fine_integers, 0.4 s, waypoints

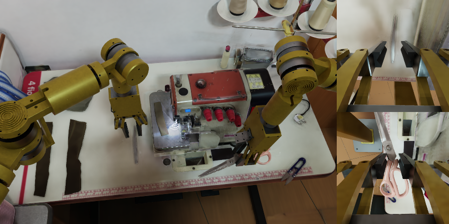R 327 -195 138, 1 11 -99, 100 2 1, 25. L 476 116 68, -7 -2 -100, 5 -100 1, 31. Camera 9 48 986, 50 -5 -86, -11 -99 0
32687,-19452,13846,-21514,-21860,-1332,2496,47567,11554,6823,31253,829,-1025,3060

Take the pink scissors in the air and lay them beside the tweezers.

32101,-7442,13902,-26383,-15706,-2305,0,43636,12303,10576,30521,6322,-1055,4564
